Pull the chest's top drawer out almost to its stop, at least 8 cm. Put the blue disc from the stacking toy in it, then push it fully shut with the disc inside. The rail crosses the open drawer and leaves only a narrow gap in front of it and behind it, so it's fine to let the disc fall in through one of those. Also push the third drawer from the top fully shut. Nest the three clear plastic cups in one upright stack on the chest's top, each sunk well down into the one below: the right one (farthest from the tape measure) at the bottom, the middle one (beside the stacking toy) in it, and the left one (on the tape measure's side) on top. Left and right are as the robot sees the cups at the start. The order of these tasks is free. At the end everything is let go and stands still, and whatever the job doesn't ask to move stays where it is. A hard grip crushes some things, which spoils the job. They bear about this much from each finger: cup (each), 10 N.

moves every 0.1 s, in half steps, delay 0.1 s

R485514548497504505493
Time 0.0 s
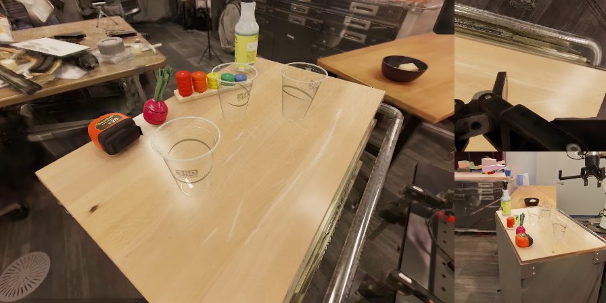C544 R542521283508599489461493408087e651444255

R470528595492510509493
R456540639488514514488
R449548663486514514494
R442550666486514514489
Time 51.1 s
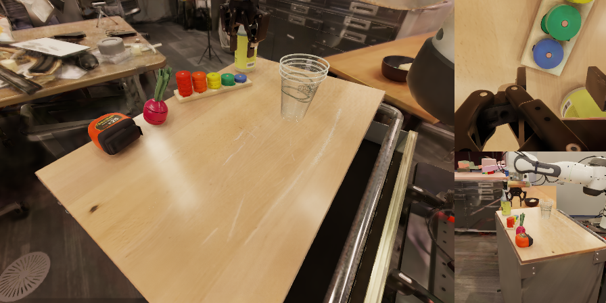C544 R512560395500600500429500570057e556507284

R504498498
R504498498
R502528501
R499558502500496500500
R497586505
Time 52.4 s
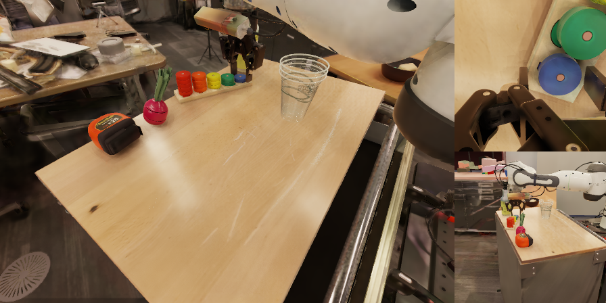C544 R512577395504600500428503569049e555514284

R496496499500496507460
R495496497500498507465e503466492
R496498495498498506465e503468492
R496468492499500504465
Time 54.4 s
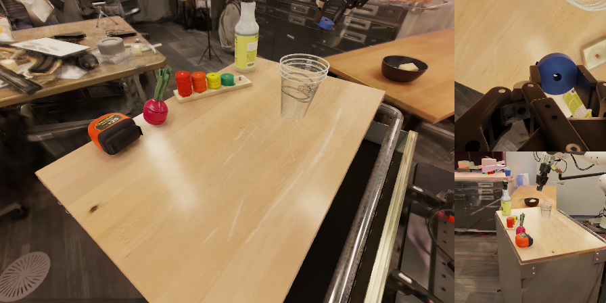C544 R553537377478596516402479493036e564487247

R641462469534440535490
R624470469535440538490
R609480469534440539490e539430528
R581502472543444536490e531448523
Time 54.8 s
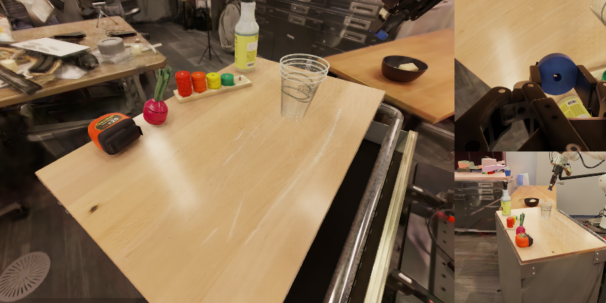C544 R582541368459590516415469457036e569479245

R565516478551450532490
R547536483559454530490
R538550487563456528490
R533560493563460525490
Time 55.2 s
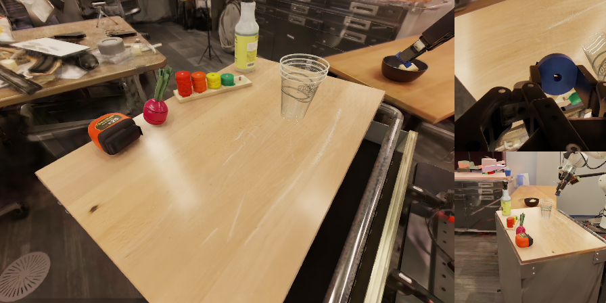C544 R593552360441579516436467430036e574471250

R532568502562464522490e528450584
R526574522548480518490e528452603
R521576540534494513490
R515538553526502508490
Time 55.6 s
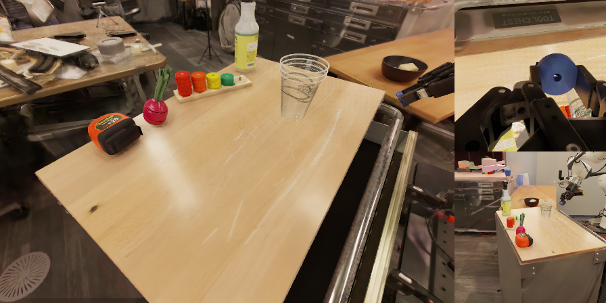C544 R596568352431570518454477414036e577466257

R511500563522506507490
R512472568521508504490
R514462569519508503490
R517462569519510501490
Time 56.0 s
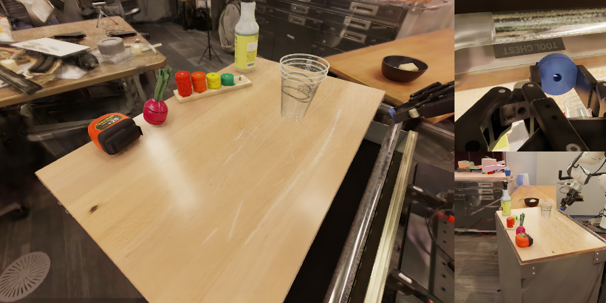C544 R596578350428567518458478412036e580462267

R518462570517510499490
R517466557514508500490
R513474538510506499490
R509484518506504499490
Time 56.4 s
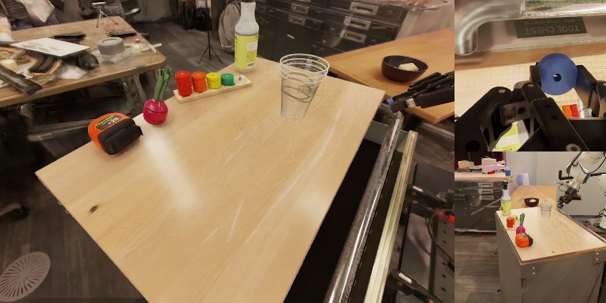C544 R597574357428566524455483412036e581461268

R505494503
hold
R499502494
R499502494
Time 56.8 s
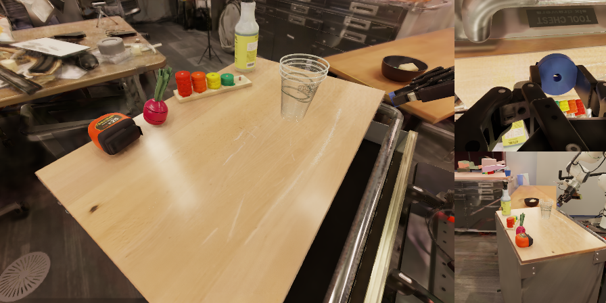C544 R598573359429565527454485413036e581461268

R499502494
R497502493
R497502493
R497502493
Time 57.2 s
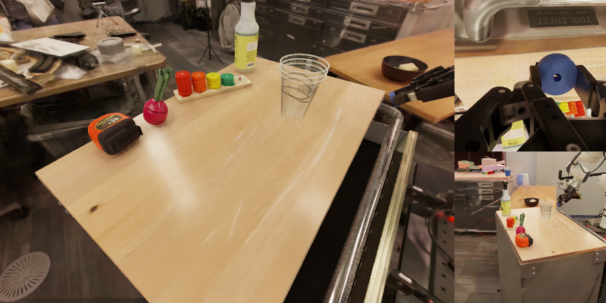C544 R598573359429566526454486412036e580462268

R499502494
hold
hold
hold
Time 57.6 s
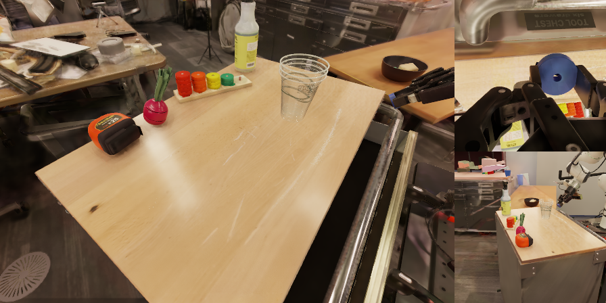C544 R598573358429566526454486412036e580462267

hold
R499514502
R499528502
R500544500
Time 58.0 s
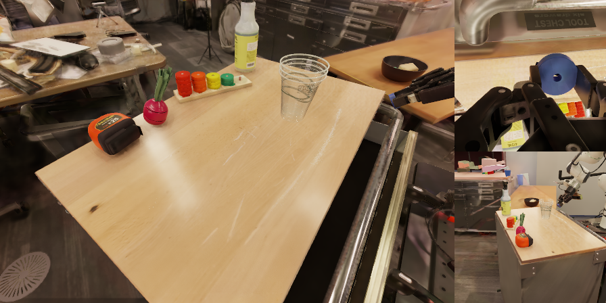C544 R598573358429566526454485413036e580462267

R502554501
R502540504
R503524507
R501510510505496503515
